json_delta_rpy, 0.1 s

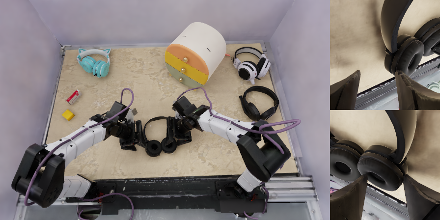R 197 -32 33, -6 47 -88, 3 -88 -47, 52. L 181 106 41, -1 -49 -87, 10 -87 49, 52. Camera -26 -8 898, 40 1 -92, -2 -100 -1

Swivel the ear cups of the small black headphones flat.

{"right": {"position": {"x": -0.3, "y": -5.3, "z": -0.4}, "rotation": {"roll": -0.5, "pitch": 0.0, "yaw": -0.1}}, "left": {"position": {"x": -2.2, "y": 3.9, "z": 0.1}, "rotation": {"roll": 0.2, "pitch": 0.3, "yaw": 0.0}}}
